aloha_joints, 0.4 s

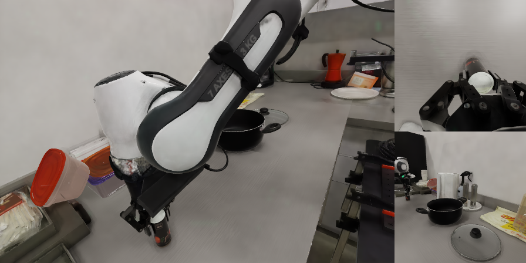R joints 33 46 6 -89 -9 135 45, 553 438 60, 1 0 -100, 0 100 0, 41. Camera 254 591 437, 60 -67 -44, -77 -62 -12
[0.577, 0.808, 0.108, -1.554, -0.150, 2.356, 0.782, 0.49]

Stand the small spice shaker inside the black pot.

[0.576, 0.786, 0.110, -1.565, -0.147, 2.339, 0.781, 0.01]
